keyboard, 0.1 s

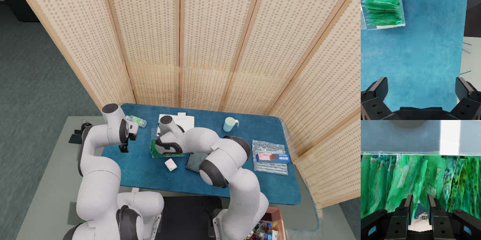R -64 1135 568, 1 100 0, 100 -1 6, 19. L -284 928 475, 2 100 -2, -8 -1 -100, 85. Camera 1233, 1 82 57, 100 -2 0

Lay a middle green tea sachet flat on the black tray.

R> x2
